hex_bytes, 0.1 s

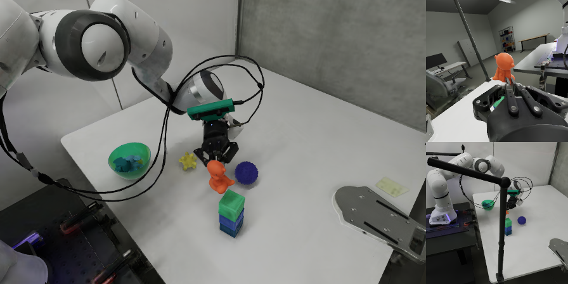R 9 481 400, 0 10 -99, -96 29 3, 9. Camera 705, 0 68 73, 100 0 0

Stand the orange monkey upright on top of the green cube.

7D87EC82584780A78BFF0
